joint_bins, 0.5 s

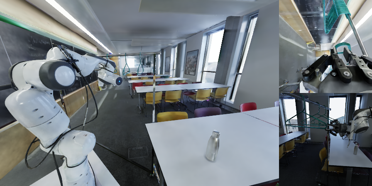R joints 34 -19 -5 -127 108 122 -22, 433 -435 649, 99 -11 9, -10 -5 99, 24. Camera -514 35 732, 65 -70 -28, -74 -67 -3

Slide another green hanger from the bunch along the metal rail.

135 118 152 121 150 152 122 70
